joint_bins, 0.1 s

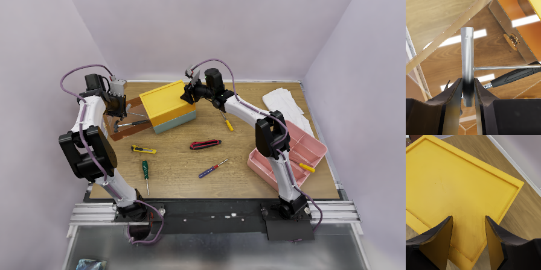R joints 34 136 114 4 -27 -10, 514 126 173, 45 85 -26, 89 -46 2, 43. L joints 19 104 86 -41 17 26, 423 414 137, 56 -11 -82, -21 -98 -2, 14. Camera -111 44 854, 50 -1 -87, -1 -100 0

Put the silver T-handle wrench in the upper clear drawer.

128 128 125 131 128 128 130 128 129 123 133 128 128 0
